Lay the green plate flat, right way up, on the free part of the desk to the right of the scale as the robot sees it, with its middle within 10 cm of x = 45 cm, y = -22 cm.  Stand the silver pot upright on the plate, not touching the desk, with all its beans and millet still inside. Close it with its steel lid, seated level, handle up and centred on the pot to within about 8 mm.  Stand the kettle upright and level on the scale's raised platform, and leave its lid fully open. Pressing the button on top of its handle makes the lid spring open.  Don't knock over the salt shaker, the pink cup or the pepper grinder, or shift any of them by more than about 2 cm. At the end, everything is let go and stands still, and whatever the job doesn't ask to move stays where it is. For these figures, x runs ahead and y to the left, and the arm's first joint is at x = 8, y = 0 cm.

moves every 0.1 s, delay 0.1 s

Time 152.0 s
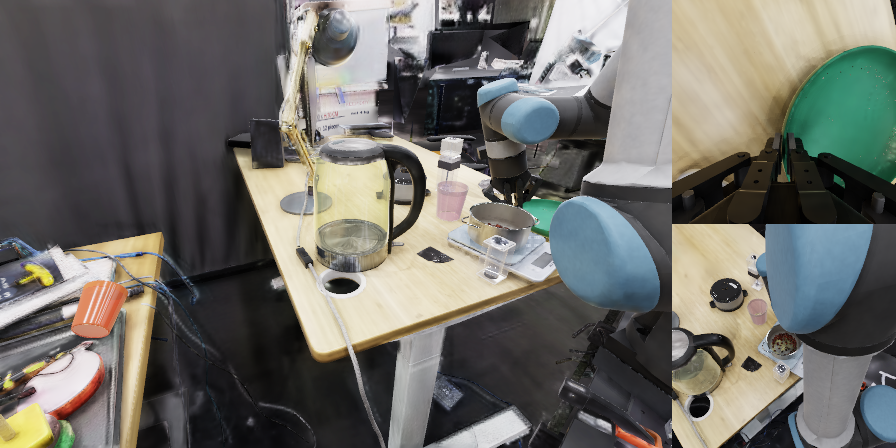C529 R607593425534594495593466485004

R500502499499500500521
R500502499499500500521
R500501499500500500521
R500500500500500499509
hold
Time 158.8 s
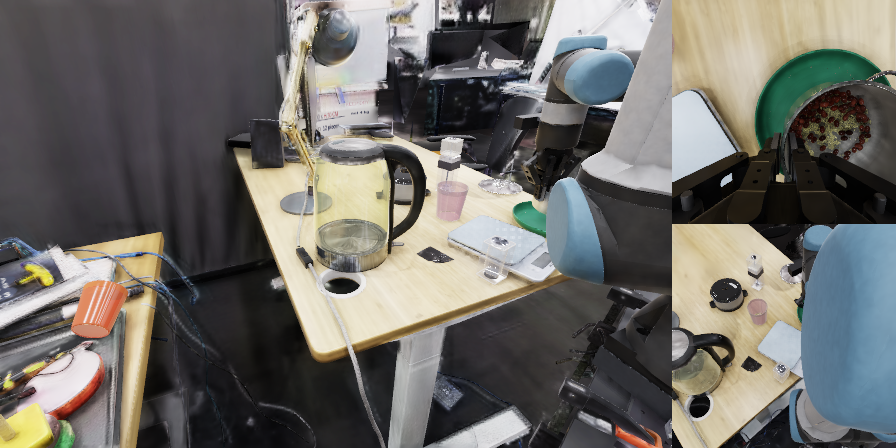C529 R615578418505600500598495519007

R500504500
hold
hold
R500508501
R500517501
R500519500
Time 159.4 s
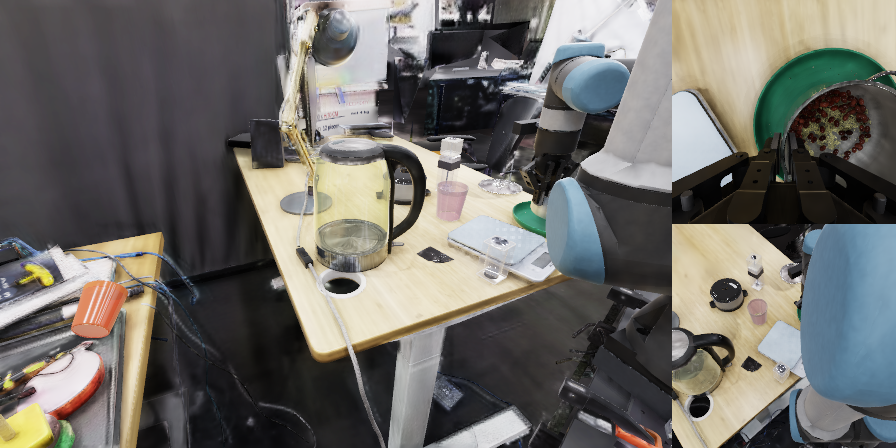C529 R615582419505600500598495519007

R499515500
R499509500
R499507500
R500503500
hold
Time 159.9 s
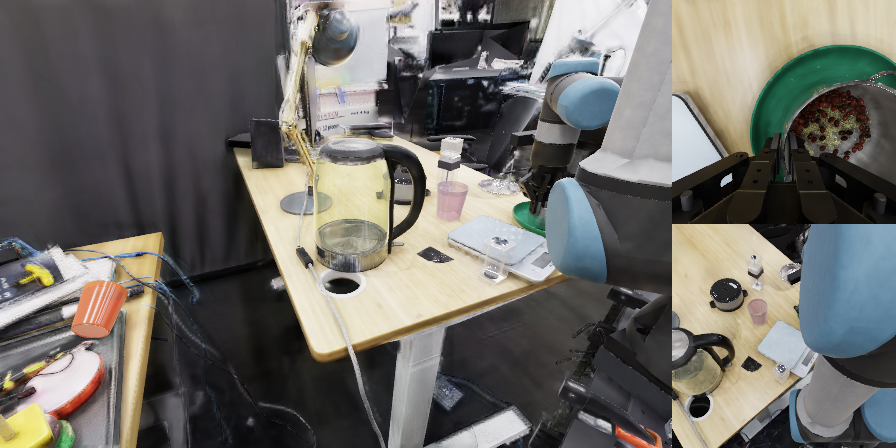C529 R615586419505600500598495519007

R500500500500500500519
R500500500500500500519
R500500500500500500519
R500500500500500500508
hold
